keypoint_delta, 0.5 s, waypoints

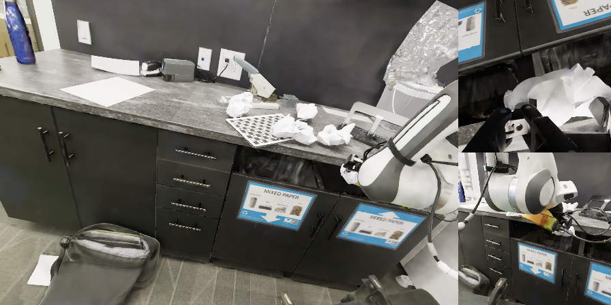R 496 372 579, 12 77 63, -93 -14 35, 60. Camera 368, 10 53 84, 98 -19 0

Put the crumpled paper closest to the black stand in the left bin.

R446558507454485531525499493
